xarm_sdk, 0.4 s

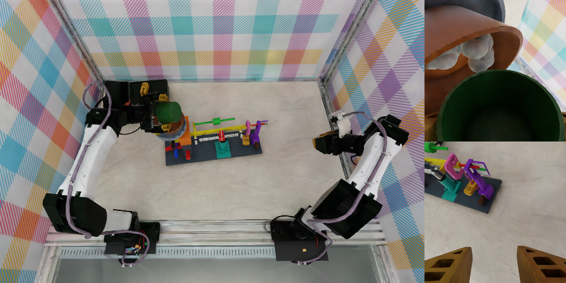R 256 -355 241, 54 54 -64, 51 -82 -25, 36. L 339 159 291, 47 -68 -56, 80 6 60, 75. Camera -163 1 960, 50 1 -87, -1 -100 -1
right.set_servo_cartesian([256.1, -354.7, 240.9, -158.4, -46.2, 16.1])
right.set_gripper_position(327)
left.set_servo_cartesian([338.5, 158.7, 290.5, 133.1, 35.0, 62.5])
left.set_gripper_position(689)

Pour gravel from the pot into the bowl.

right.set_servo_cartesian([256.2, -354.5, 241.0, -158.4, -46.2, 16.0])
right.set_gripper_position(326)
left.set_servo_cartesian([332.7, 155.2, 303.9, 125.7, 43.9, 54.0])
left.set_gripper_position(322)
